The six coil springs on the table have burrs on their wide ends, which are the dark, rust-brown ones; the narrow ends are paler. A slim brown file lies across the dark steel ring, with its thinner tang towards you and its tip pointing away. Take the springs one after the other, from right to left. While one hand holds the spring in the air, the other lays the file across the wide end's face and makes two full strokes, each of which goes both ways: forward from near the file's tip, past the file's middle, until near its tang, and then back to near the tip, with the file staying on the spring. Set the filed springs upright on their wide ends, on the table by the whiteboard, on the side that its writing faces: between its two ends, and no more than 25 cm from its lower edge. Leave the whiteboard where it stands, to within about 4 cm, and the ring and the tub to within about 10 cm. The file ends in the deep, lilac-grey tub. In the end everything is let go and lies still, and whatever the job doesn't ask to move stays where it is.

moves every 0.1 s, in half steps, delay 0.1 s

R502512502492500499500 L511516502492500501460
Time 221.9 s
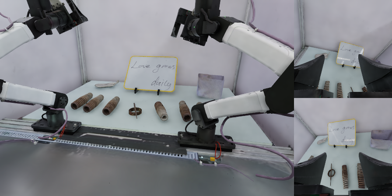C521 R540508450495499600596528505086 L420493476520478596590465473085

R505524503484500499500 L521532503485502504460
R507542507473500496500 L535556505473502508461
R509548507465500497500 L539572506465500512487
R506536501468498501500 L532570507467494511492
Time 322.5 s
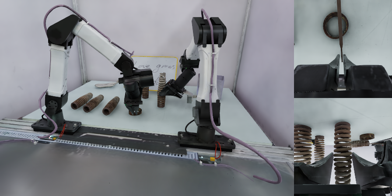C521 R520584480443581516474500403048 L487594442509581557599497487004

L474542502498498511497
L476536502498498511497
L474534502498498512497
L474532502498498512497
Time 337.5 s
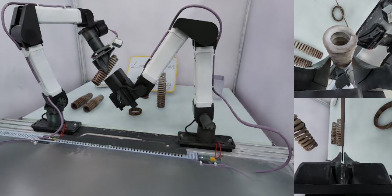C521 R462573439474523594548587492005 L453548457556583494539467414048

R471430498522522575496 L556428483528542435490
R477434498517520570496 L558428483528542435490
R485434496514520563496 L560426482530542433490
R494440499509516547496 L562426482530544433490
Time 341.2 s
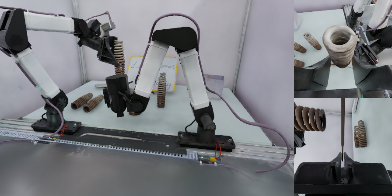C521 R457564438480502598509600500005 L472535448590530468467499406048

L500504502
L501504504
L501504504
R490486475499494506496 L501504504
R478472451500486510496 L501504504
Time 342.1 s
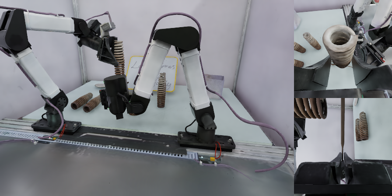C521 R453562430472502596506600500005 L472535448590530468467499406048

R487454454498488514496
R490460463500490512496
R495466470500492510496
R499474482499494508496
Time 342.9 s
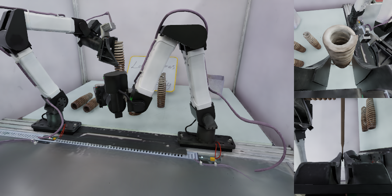C521 R450556420463500593499600499005 L472535448590531468467499406048

R503472493499498508496
R504478497
R504480497
R504482497
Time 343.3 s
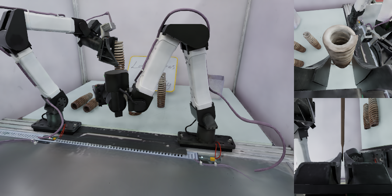C521 R450554419462500593498600499005 L472535448590531468467499406048

R503482495
R501488496
R501494496
R502494498
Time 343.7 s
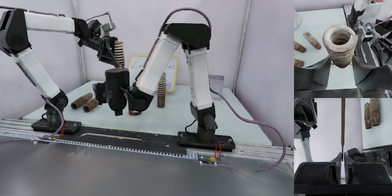C521 R451553419462500593496600499005 L472535448590531468467499406048

R502494498
R502496500
hold
hold
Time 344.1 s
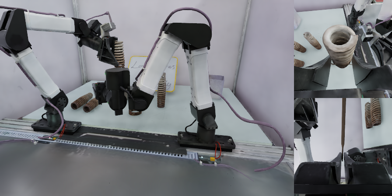C521 R451552419462499592495600499005 L472535448590531469467499406048

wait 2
R508502525502508498496
R516504552502514498496
R527502579500522498496
R536504598500528498496
R541506605500530498496 L497502496
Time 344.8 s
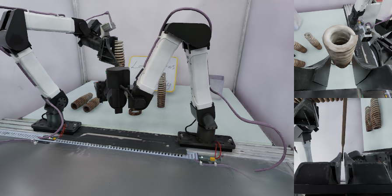C521 R453552426468499595496600499005 L473535449590531469467501406048

R530506574500522498496 L497502496
R534506574500522500496 L497504494
R540504577500524500496 L495506495494500503490
R549504590500528502496 L495506493494500503490
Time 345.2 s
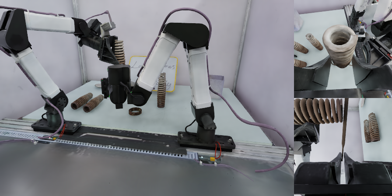C521 R457552436477499597497600500005 L473534449590530469467502406048

R544504576500526502496 L495506493494500503490
R535502555501520504496 L495508493493500505490
R509500507499506506496 L495510495493498505490
R490498473499494508496 L495508495495498505490
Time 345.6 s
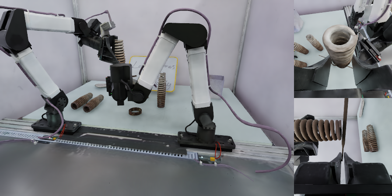C521 R460553443484500599500600500005 L473534449590529469466503406048

R487498470499494508496 L495508497495498505490
R480496451500488510496 L498506498
R474494437500484510496 L501504506
R467494422500480512496 L506502511508498497490
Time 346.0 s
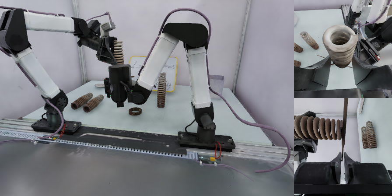C521 R457553437478500598501600500005 L472535446589530467467495406048

R475494441500484510496 L506502513510498496490
R479496445499486508496 L506500511510500496490
R481500442499484506496 L506500511510500496490
R478500439499484506496 L504500510508500497490
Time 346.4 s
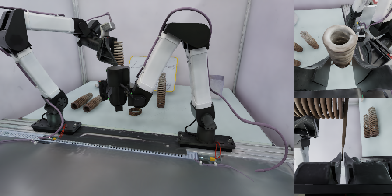C521 R453552426468499595499600500005 L472535447589531468467496406048

R484502452499486506496 L503500508506500497490
R492504477499494504496 L503498504
R505506521498506502496
R514508550498514502496
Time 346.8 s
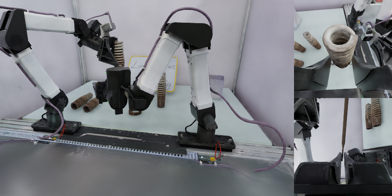C521 R451552419462499593497600500005 L472535448590531469467499405048

R524508577498522502496
R533508596498528502496
R539508605498530500496 L499500494
R530508576498522500496 L497502492492500503490
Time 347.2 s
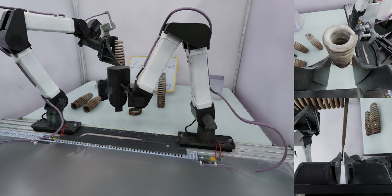C521 R454552430471499596497600500005 L473535449590530470467503406048

R534506576500524500496 L496504490492500503490
R538502577500524502496 L494504491492500503490
R546500588499528504496 L494504491492500503490
R542500576499526504496 L494504491492500503490
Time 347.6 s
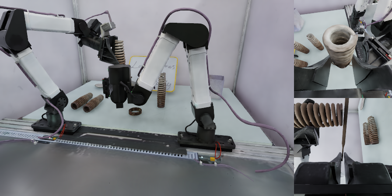C521 R458553439480500598499600500005 L473535449590530470467503406048

R533498556499520506496 L494504491493500505490
R507494507500504510496 L495504493494500503490
R487492472500494512496 L497502496
R485490468500494512496
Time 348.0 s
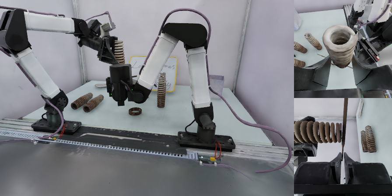C521 R460554443484500599502600500005 L472535448590530469467500406048

R478490449500488512496
R472490438500484512496 L503500508506500499490
R469490430500482512496 L504498510510500496490
R475492443500484510496 L506498511510500496490
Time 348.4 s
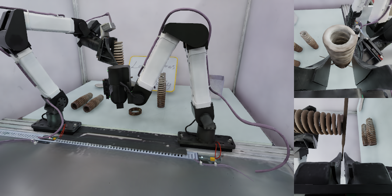C521 R456553433475500597501600500005 L472536447589531467467494406048

R483494456500488510496 L506498511510500496490
R487496468499492508496 L506496509510500496490
R489496467499492508496 L506496509508500497490
R489498469499492506496 L506496509508500497490
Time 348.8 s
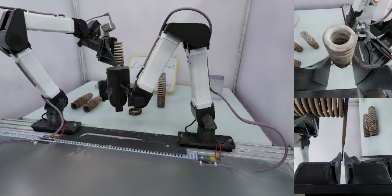C521 R453553426468500595499600500005 L472536447589531468467496406048

R490500475499494506496 L503496508
R493500481499496504496 L503498506
R494502485499496504496
R494502485
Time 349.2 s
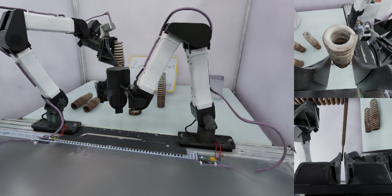C521 R452552422464499593498600500005 L472536448590531468467499406048

R494502485499496504496
R494504487
R495504495
R496504499 L500496498
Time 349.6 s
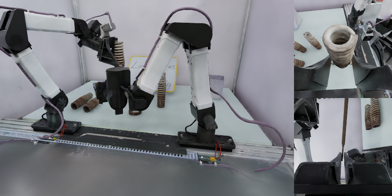C521 R451552419462499593497600500005 L472536448590531469467500406048

R498504500 L500496498
R498504500 L500496498
R498504502 L499496496
R498504500 L499496496
R498504500 L500496498
R498506500
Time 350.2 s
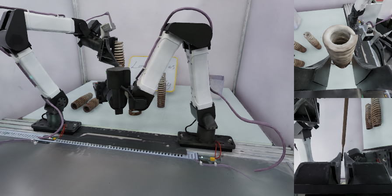C521 R451552419462499593496600499005 L472536448590531469467500406048

R498506500
R498508500 L500496498
R498508500 L499496496
R498506500 L499496496
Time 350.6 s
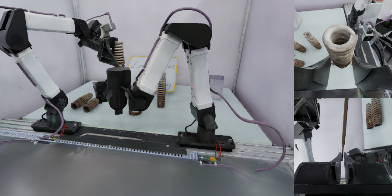C521 R451552420463499593495600499005 L472536448590531469467499406048

R498506500 L499496496
R498504500 L500496498
R498504500 L500496498
R496524501501500492496 L500496498
R492544499502500486496 L500496498
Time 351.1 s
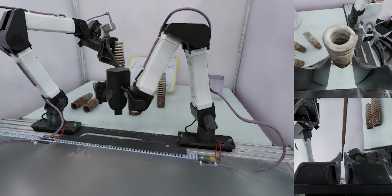C521 R451552420463499593495600499005 L472536448590531469467499406048

R485554472503492481496 L500496498
R479552447503486481496 L500496498
R484532450502486488496 L500496498
R488516439501482492496 L504502510502496498490
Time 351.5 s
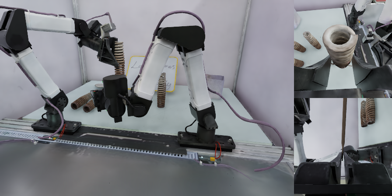C521 R448560413457501590503600501005 L472536448590531468467499406048

R492510436501480496496 L507508519502492498490
R491508420501476496496 L509514531504488497490
R493510406501470496496 L516530548507482495490
R498514409501470494496 L518544564507474495490
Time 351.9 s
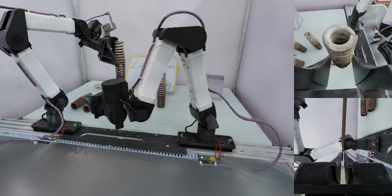C521 R446560401448501585504600501005 L473536450591530470469499405048

R500518413503470493496 L520552578509468494490
R503518443503478493496 L519532566511474494490
R506522448503480491496 L522528574515472492490
R511524452505480491496 L525534583517468489490
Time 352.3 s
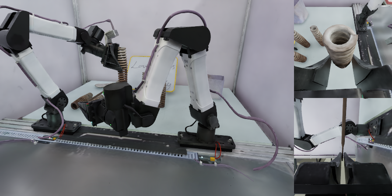C521 R445560389438501578503600501005 L475542457594529480480499402048

R511526454505480491496 L524544585515466492490
R513526466505484491496 L525554595513460492490
R510524488505490491496 L526548601515458490490
R509520503505494491496 L525538597519458489490
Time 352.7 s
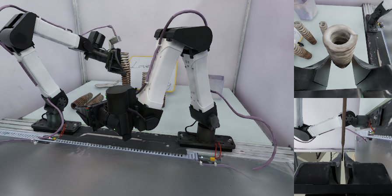C521 R445561383433501574504600502005 L478551465596528493493500400048

R509520505505496491496 L524538600518456487490
R509520505505496491496 L524536603520454487490
R511518504505498493496 L524534601522456484490
R509516505503498493496 L522540600520454487490
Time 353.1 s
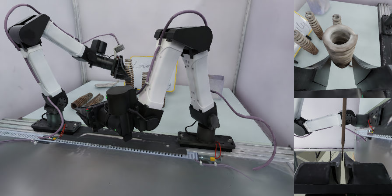C521 R446563383432502573506600503005 L481561476596527509509500400048

R505508503 L519538596520456487490
L521536594520456487490
L518516574522464486490
L514514563519470489490
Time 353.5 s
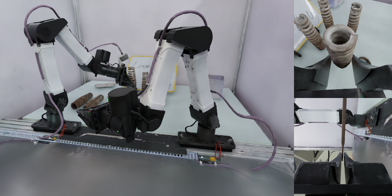C521 R446564383431503572507600503005 L484573486593528523524499403048

L510508551517474491490
L512510549515478494490
L508504539513482494490
L507498533514486496490
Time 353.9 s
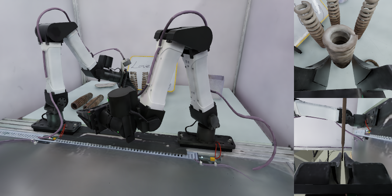C521 R446564383431503572508600504005 L484579489591530528530498405048

R500496502 L509488533514488496490
R500496500 L509488533515488496490
R500496500 L512490535514488496490
R500496500 L512486535515490496490
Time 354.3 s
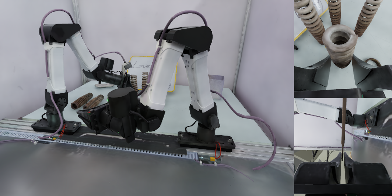C521 R446564383431503572508600504005 L484583489590533528531496405048

R500496502 L514482534515490494490
R500496502 L511488533514490496490
R500496500 L509494531512490496490
R500496500 L509494529512490498490
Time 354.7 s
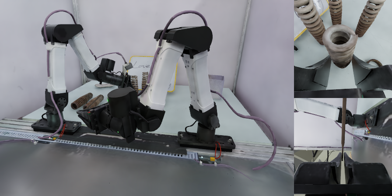C521 R446564383431503572508600504005 L485583491590532528531496405048

R500496500 L506494525510490498490
R500496500 L503494522510490498490
R500496500 L501494520510490498490
L501494520510490498490
L501494520510490498490
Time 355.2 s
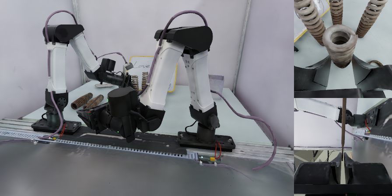C521 R446564383431503572508600504005 L486583492590532529531497405048

L501494520510490498490
L501494516508492499490
L500494512506494499490
L499494506
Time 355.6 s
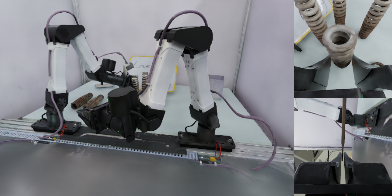C521 R446564383431503572508600504005 L486583494589531533535499406048

L500494502
L502494500
L502494498
L502494498
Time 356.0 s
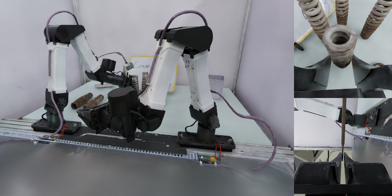C521 R446564383431503572508600504005 L486583494588531535536500407048

L502494498
L502494498
L502496498
L502496498
L502498498
hold
L501498496
